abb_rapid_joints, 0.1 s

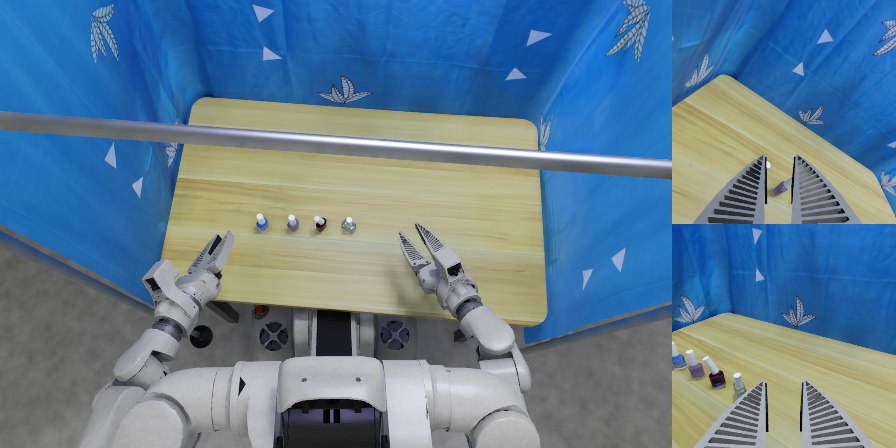R joints -130 -16 17 -151 12 -27 22, 373 -181 162, 81 38 -44, 43 -90 2, 37. L joints 157 33 -35 -154 -79 6 4, 338 247 222, 86 -27 -42, 3 -81 59, 30. Camera -5 -8 1299, 33 0 -94, 0 -100 0
T_ROB_R: MoveAbsJ [-129.8,-15.7,17.5,-151.2,12.5,-26.9,22.3], vmax, fine, tool0;
T_ROB_R: g_MoveTo 37.5;
T_ROB_L: MoveAbsJ [156.6,32.9,-35.1,-154.4,-79.1,6.1,4.1], vmax, fine, tool0;
T_ROB_L: g_MoveTo 30.2;

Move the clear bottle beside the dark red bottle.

T_ROB_R: MoveAbsJ [-137.6,-8.9,20.9,-156.9,14.1,-24.3,20.3], vmax, fine, tool0;
T_ROB_R: g_MoveTo 38.9;
T_ROB_L: g_MoveTo 31.8;
